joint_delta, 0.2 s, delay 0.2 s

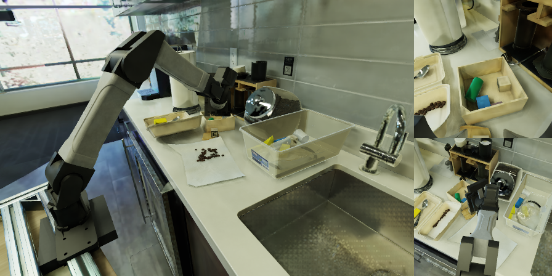R joints 11 134 97 -1 -40 -22, 548 210 97, 46 75 -47, 83 -56 -7, 49. Camera 73 -462 418, 47 76 -45, 83 -56 -6

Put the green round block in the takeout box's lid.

R587570683458672728499
